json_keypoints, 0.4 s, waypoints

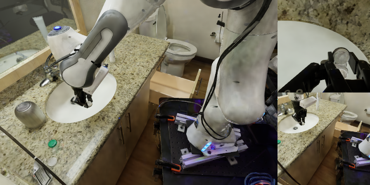R 80 536 59, 0 -1 -100, -96 29 0, 33. Camera -356 276 608, 68 4 -73, 6 -100 0
{"arm": {"points": [79.8, 537.4, 179.0, 105.1, 528.5, 59.1, 54.2, 543.7, 59.0]}}

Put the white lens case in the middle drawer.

{"arm": {"points": [279.3, 458.8, 167.0, 285.8, 450.4, 47.0, 271.5, 464.8, 47.0]}}
